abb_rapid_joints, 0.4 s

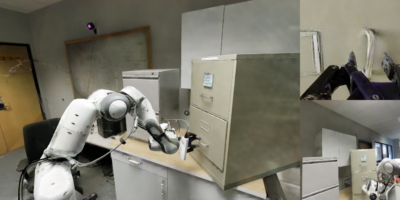R joints -21 30 1 -110 -151 136 71, 715 -336 227, 75 -65 -16, -12 10 -99, 51. Camera -180 -548 744, 81 53 -24, 54 -84 -4
MoveAbsJ [-21.4,29.5,0.6,-109.5,-150.7,136.2,70.8], vmax, fine, tool0;
g_MoveTo 51.4;

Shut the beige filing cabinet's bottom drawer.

MoveAbsJ [-22.0,32.4,0.5,-105.0,-150.9,138.9,70.2], vmax, fine, tool0;
g_MoveTo 10.9;
